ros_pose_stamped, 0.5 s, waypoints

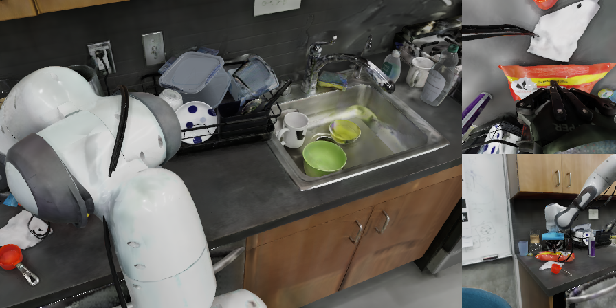R 591 249 75, 20 -16 -97, 63 78 1, 0. Camera -219 35 881, 67 -26 -70, -35 -94 2
pose: {position: {x: 0.5905, y: 0.2486, z: 0.0746}, orientation: {x: 0.333, y: 0.934, z: -0.041, w: 0.122}}
gripper: {position: 0.0005}

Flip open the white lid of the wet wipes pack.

pose: {position: {x: 0.5962, y: 0.2412, z: 0.0814}, orientation: {x: 0.332, y: 0.934, z: -0.046, w: 0.122}}
gripper: {position: 0.0000}
